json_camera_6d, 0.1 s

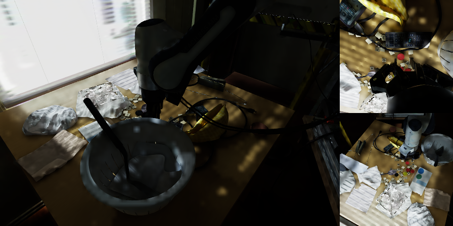R -55 41 713, -2 77 63, -28 60 -75, 51. Camera 534, 2 -77 -64
{"arm": {"position": [-0.055, 0.041, 0.713], "rotation": [0.959, 0.194, -0.208, -0.284, 0.602, -0.746], "gripper": 0.051}}

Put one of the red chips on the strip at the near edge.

{"arm": {"position": [-0.054, 0.044, 0.718], "rotation": [0.960, 0.192, -0.206, -0.281, 0.605, -0.745], "gripper": 0.051}}
